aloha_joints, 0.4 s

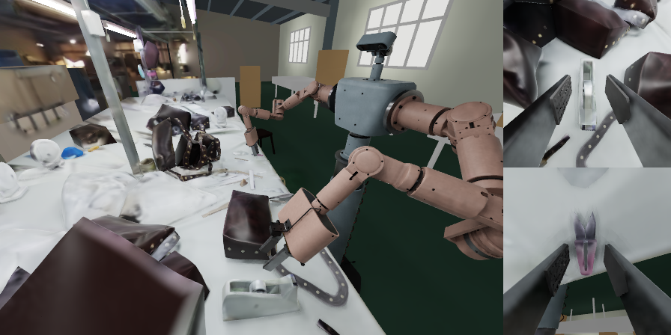R joints -65 37 84 -79 60 117 32, 350 -570 16, -22 15 -96, -57 -82 1, 44. L joints -140 -47 144 -103 -40 72 -40, 639 437 209, 60 -10 -80, -17 -99 0, 44. Camera 769 747 652, -24 -84 -48, -96 28 -1
[-2.441, -0.817, 2.505, -1.798, -0.705, 1.263, -0.693, 0.53, -1.130, 0.642, 1.463, -1.380, 1.050, 2.044, 0.562, 0.53]

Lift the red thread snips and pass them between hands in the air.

[-2.434, -0.817, 2.504, -1.795, -0.705, 1.257, -0.693, 0.52, -1.126, 0.648, 1.456, -1.367, 1.043, 2.038, 0.553, 0.52]
